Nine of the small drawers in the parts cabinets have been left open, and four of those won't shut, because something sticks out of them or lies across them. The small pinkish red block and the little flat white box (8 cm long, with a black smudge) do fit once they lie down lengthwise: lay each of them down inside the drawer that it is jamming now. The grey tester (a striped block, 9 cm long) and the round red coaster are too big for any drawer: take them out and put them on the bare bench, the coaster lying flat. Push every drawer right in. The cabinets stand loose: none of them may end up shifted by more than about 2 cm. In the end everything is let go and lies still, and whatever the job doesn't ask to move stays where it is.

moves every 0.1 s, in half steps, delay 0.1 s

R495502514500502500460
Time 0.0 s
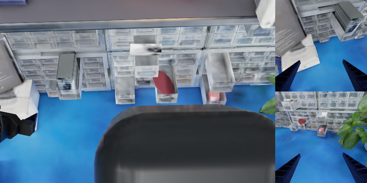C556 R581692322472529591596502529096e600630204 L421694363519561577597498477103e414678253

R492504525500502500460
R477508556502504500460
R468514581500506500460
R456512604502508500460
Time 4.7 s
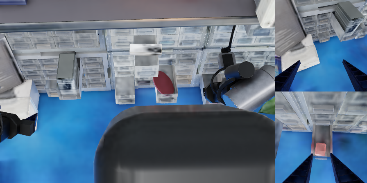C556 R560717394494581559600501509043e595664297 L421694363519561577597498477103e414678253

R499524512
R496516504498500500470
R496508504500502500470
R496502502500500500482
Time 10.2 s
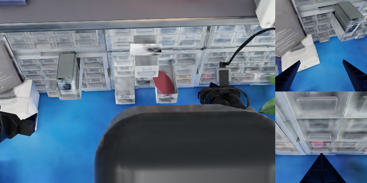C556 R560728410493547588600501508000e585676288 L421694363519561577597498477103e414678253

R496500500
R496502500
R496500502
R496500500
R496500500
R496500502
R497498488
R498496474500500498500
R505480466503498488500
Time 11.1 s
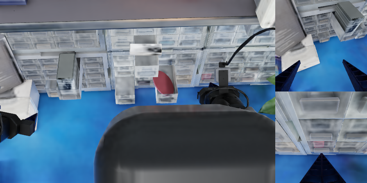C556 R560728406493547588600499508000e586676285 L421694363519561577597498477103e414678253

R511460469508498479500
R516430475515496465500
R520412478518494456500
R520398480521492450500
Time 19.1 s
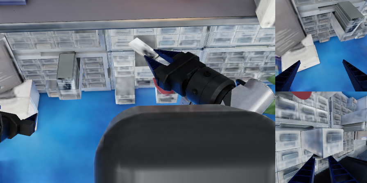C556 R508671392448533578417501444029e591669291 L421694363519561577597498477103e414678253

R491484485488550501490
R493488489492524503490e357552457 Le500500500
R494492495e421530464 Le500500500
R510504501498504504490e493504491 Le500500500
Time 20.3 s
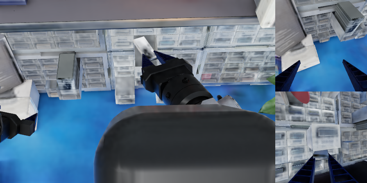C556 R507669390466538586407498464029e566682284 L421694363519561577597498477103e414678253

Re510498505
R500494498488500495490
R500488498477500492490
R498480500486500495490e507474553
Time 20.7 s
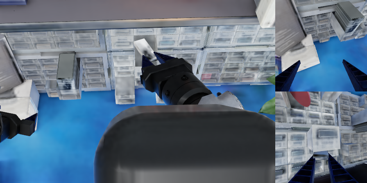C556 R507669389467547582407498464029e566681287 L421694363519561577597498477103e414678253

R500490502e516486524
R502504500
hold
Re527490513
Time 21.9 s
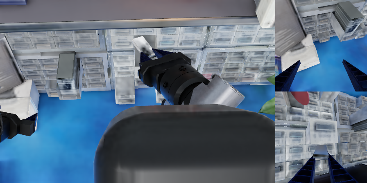C556 R506667389467548581407498463029e584665303 L421694363519561577597498477103e414678253

R510504501e555422537
R508504501e551418537
R510504501e545414536
R512504503e539410534
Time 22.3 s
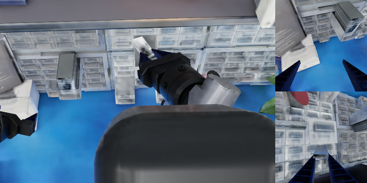C556 R506667389467548581407498463029e591652310 L421694363519561577597498477103e414678253

R512504503e533408531
R512504503e527404531
R514504503e521402528
R516502505e516402526
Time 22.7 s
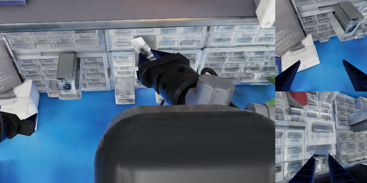C556 R505668389466548581407498463029e594639315 L421694363519561577597498477103e414678253

R516502505e510400523
R516502505e502400520
R518502506e496400518
R518500506e491398515
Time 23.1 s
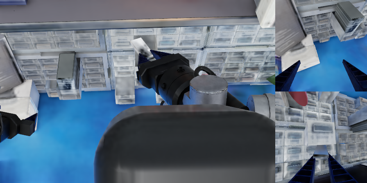C556 R505668389466548581407498463029e594626318 L421694363519561577597498477103e414678253

R515498507e483400512
R515498507e477402510
R517498508e471402507
R517498508e476420504
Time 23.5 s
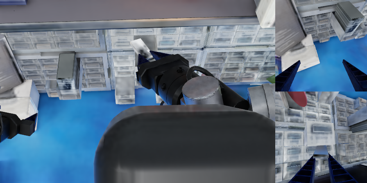C556 R505668389466548581407498463029e591613320 L421694363519561577597498477103e414678253

R515496507
R514498505
R512498505
R506500503
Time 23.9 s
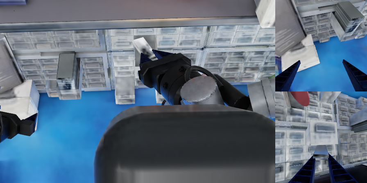C556 R507668389467548581407498464029e590607321 L421694363519561577597498477103e414678253

R504502502
R502500500
hold
hold
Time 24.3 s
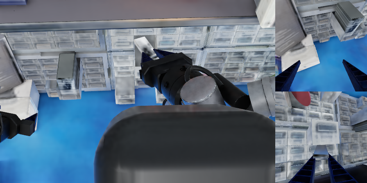C556 R507667390468548582407498464029e589606320 L421694363519561577597498477103e414678253

hold
hold
hold
R498502500498506500490
R498502500496512498490
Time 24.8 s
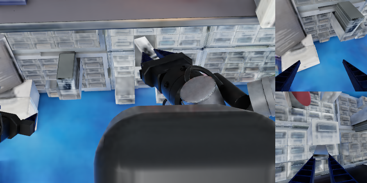C556 R507669389470550582406498467028e585605322 L421694363519561577597498477103e414678253

R496496502494524495490
R496492502491534493490
R489496505483534492490
R493500513478532494490
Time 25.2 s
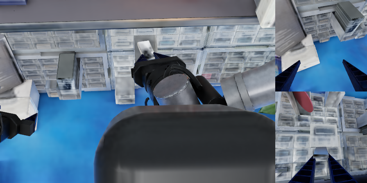C556 R507670388490559580401501487028e576604325 L421694363519561577597498477103e414678253

R496510522478522496490
R498522526478512498490
R502524522486506501490e480490500
R500520516492502501490e484490499
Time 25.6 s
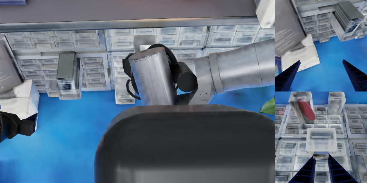C556 R506675392499571571400501497028e567602326 L421694363519561577597498477103e414678253

R503512510496502498514
R501504506500502500508
hold
hold
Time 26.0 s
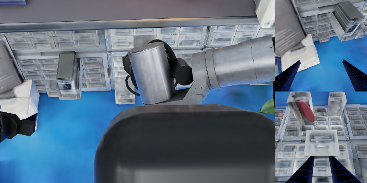C556 R506675393500571570400502498035e566601326 L421694363519561577597498477103e414678253

hold
hold
R501492492
R500480482
R500468462506494501500
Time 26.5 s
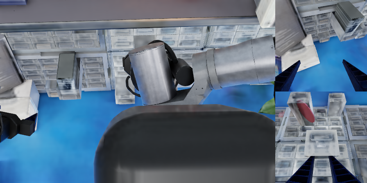C556 R506675391499572570400502497035e567600326 L421694363519561577597498477103e414678253

R503458450512488501500
R505488442516484503464
R505512446518482504464
R510552453512484501479
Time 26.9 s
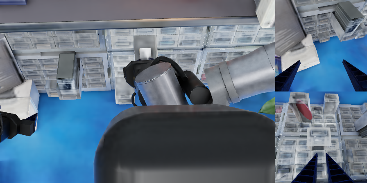C556 R505671380489563577401500486002e572600325 L421694363519561577597498477103e414678253

R509566467510488501500
R511558493504494498500
R506538517
R505512553
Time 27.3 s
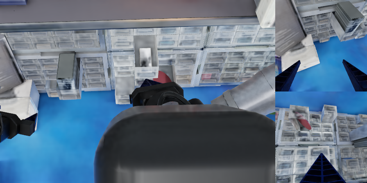C556 R506682379483560578402500479000e574607326 L421694363519561577597498477103e414678253

R503504573
R504496585e510520501
R506494585e510526501
R506496583
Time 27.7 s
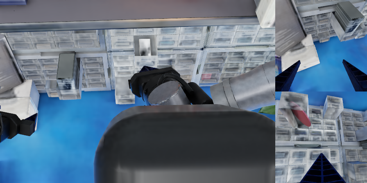C556 R505683393483560578402500478000e574610326 L421694363519561577597498477103e414678253

R504494585
R504494565
R506494547
R504496524e502512500
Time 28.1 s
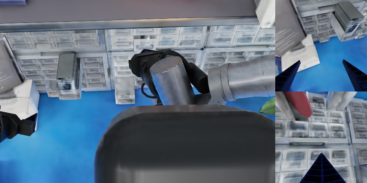C556 R505683405483560579402500479000e573612327 L421694363519561577597498477103e414678253

R505496511e506510501
R506496505
R505494507
R505494507
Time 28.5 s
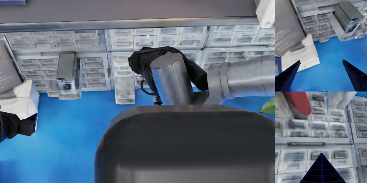C556 R505683406483560578402500479000e573613327 L421694363519561577597498477103e414678253

R505494507
R504496504
R504496502
hold
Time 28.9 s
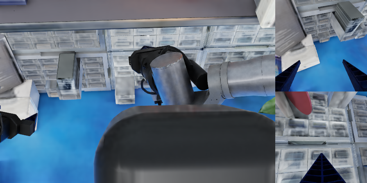C556 R505682407484559579402500480000e573613327 L421694363519561577597498477103e414678253

hold
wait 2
R500500502
R500500504
hold
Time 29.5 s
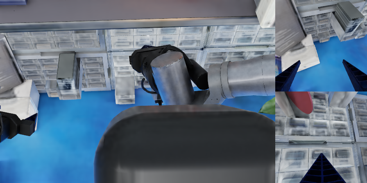C556 R506682407484559579402500480000e573613327 L421694363519561577597498477103e414678253

hold
hold
hold
R503500488 L511494507506502505460
R504500474 L523488514511504509460
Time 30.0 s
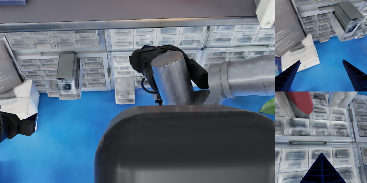C556 R506682406484559579402500480000e574613326 L422694364519560578597500477089e415679253

R521502464 L551472531522508520460
R538500461 L572460545533512529460
R574502465500504500500 L595448555541516536460
R598504465500506500500e583500468 L599444559545516538460
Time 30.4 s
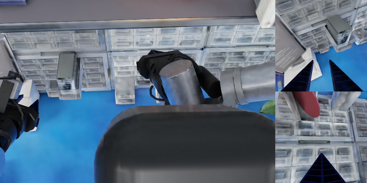C556 R514680400484558580402500481000e583611323 L433687373512545589593526474024e423683254

R618506465500512500500e590502458 L607442560547518539476
R620504465500514500500 L603448558546518541494
R620502467502516500540 L603454558543518538500e521506528
R626504468502518500540 L597454557541516536500e514502540
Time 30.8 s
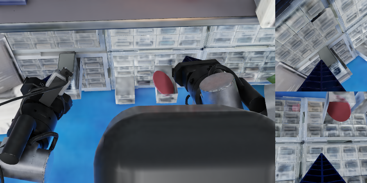C556 R543680393494556583400500493020e601610313 L456673387516512598574565480000e433686259

R611508468500518500540 L577464553531512529500
R601506473500516500540 L557478552522508520500
R566504480500510500540e540506460 L528488563513504511500
R543506486498506500540e527510472 L511498575e489482573
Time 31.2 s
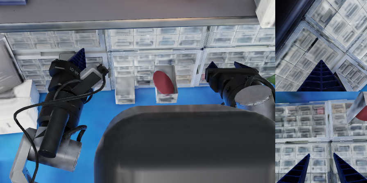C556 R562680389503556583400500503081e610609305 L466668400520500598564575487000e435685268

R515504493500502502529 L498498562e484480561
R504502498500500500514 L500500544
R496504498 L500502522
R496504498 L499500506
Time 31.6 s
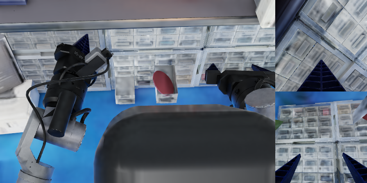C556 R563680388504556583400500504102e612610303 L466668407520500598564576487000e434683276

R496502498
R496502498
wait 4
L499500488500502502500
L502502476
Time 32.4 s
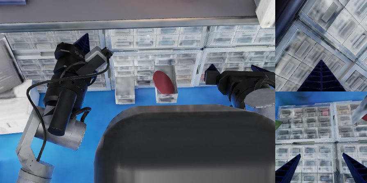C556 R563680388503556583400500504102e612610303 L466668407520500598563576487000e434683275

L517512467501504512500
L530520463500506520500
L545532468501510534529
L557540473504514547529
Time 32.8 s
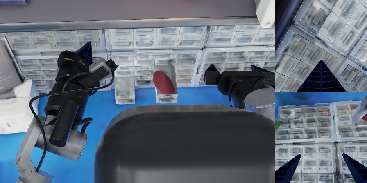C556 R563680388503556583400500504102e612610303 L471672400524503597550585485009e432684272

L565548474503516553519
L567554472503516557500
L569552472503516557500e478488518
L569550474503516557500e479486526
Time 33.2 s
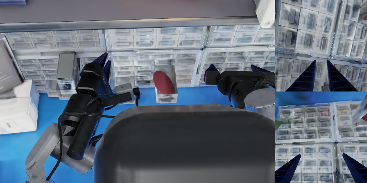C556 R563680388503556583400500504102e612610303 L485683394532513594505599485028e428682274

L569550474503518558500
L569550472503518557500
L567550472503516557500
L569552472503516557500
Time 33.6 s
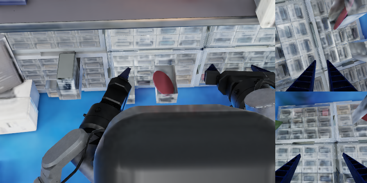C556 R563680388503556583400500504102e612610303 L498693389534526590462592488028e427678281

L563546476503516551500e503472558
L558540477502514544500e504468563
L538526485503510532500
L527518486500508518500
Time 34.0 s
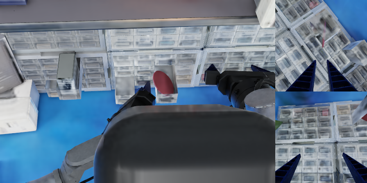C556 R563680388503556583400500504102e612610303 L508700385533534588438578494028e428675289

L511512493501502510500e500486520
L506504497e499488516
hold
hold
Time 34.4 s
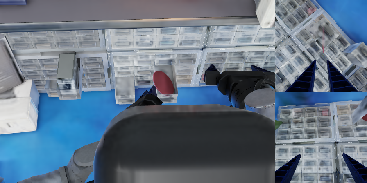C556 R563680388503556583400500504102e612610303 L509701385533534588436577494028e429673292

hold
L503508514
L506514527
L514520545e524478540
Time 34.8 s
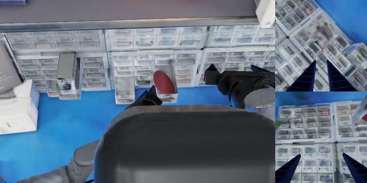C556 R563680388503556583400500504102e612610303 L509703387533535588435576494028e431672294

L518526562500498500500e536474550
L517518552
L513512531
L506508517500500502472
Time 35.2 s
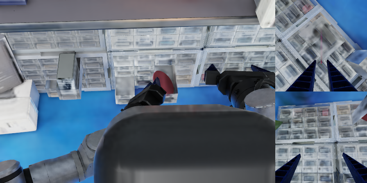C556 R563680388503556583400500504102e612610303 L512707397532535588435576494028e436670300

L503502508500500500472
L504498502500502500486
hold
hold
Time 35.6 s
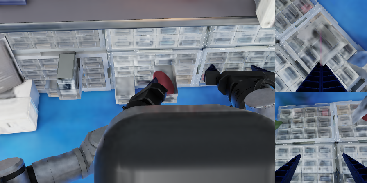C556 R563680388503556583400500504102e612610303 L513707398532535588435576494002e437669300

hold
hold
L500488500
L498474500
L498444500
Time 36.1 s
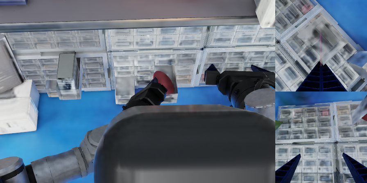C556 R563680388503556583400500504102e612610303 L512705398532536588435575493002e436667302

L500422498
L502430498e479458532
L502450498e485460531
L504478498
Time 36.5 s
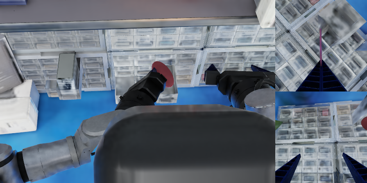C556 R563680388503556583400500504102e612610303 L511693398532535588435576494002e432662306

L506490499
hold
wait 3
L503498486496498496498
L502498474495498491498
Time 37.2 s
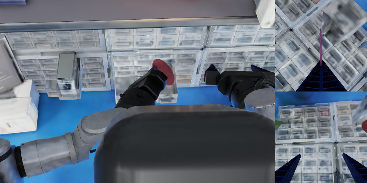C556 R563680388503556583400500504102e612610303 L512692396532536588436577492002e431662305

L505500444488494481498
L503502420482490474498
L513518401477492468498e486534460
L514536397475490464498e489544449
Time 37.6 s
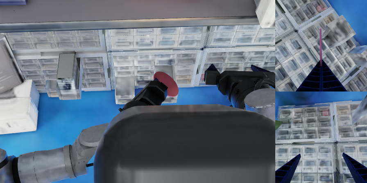C556 R563680388503556583400500504102e612610303 L513694381534540585451585480002e429667300

L512564411477490466498
L513586425479492470498
L509608449482494476498
L507620467484494480498
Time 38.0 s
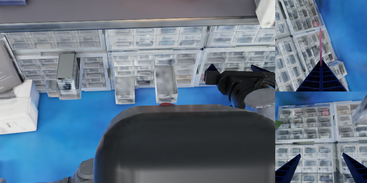C556 R563680388503556583400500504102e612610303 L517713365539544581475590463002e430676288

L500616482489494491498
L501602492494496495498
L498570498
L494546497
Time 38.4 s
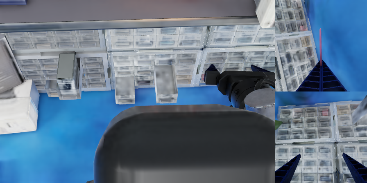C556 R563680388503556583400500504102e612610303 L517729364539546580480589459002e433680282

L498520500498500500516
L500510498498500500516
L500504500500500500510
hold
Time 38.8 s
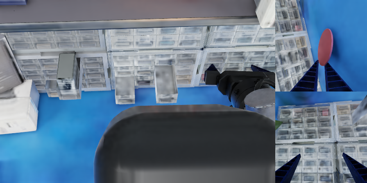C556 R563680388503556583400500504102e612610303 L517731364539546580480589459016e434681281

hold
hold
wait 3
L493494487
L486490475
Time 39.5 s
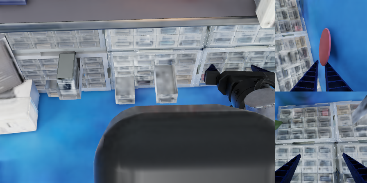C556 R563680388503556583400500504102e612610303 L516731362539546580480589459016e432681279

L483486464
L482480460498500498500
L497476494493494485483
L510474527490486477483
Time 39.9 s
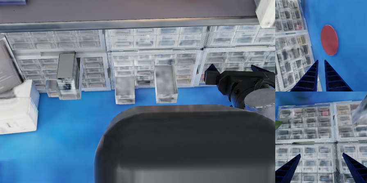C556 R563680388503556583400500504102e612610303 L513728357539547579485588456004e430681278

L524456563485478464495
L530452583480474456500
L528450589486476460500
L523460580487478467500
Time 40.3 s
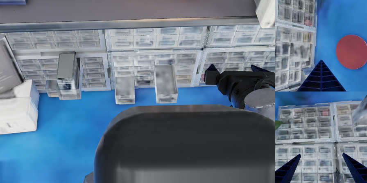C556 R563680388503556583400500504102e612610303 L520719374539545580521580445000e438680284

L510478581492486479500
L502488589497496492500
L492498590e516462564
L492494588
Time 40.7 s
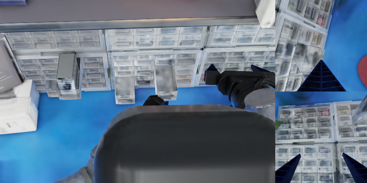C556 R563680388503556583400500504102e612610303 L522717391540545580529577443000e445675294

L492498586
L494498586
L494498568
L494498548
